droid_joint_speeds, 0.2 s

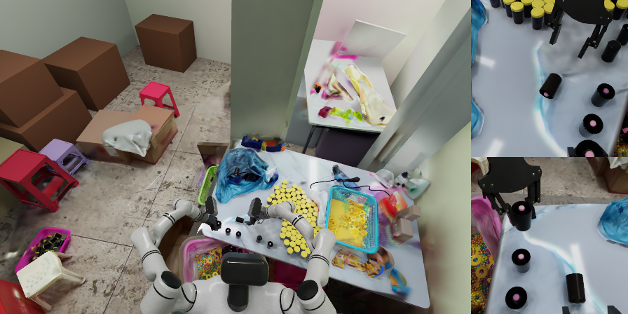R joints 56 93 -125 -57 -96 -55 128, 447 -57 93, 21 47 -86, 96 -24 10, 49. L joints -44 -88 118 65 93 64 -126, 399 113 89, 11 -49 -87, -97 -24 1, 28. Camera -114 29 1328, 63 1 -78, 5 -100 3

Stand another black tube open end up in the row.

[0.00, 0.00, 0.00, 0.00, 0.00, 0.00, 0.00, 0.22, 0.00, 0.00, 0.00, 0.00, 0.00, 0.00, 0.00, 1.00]
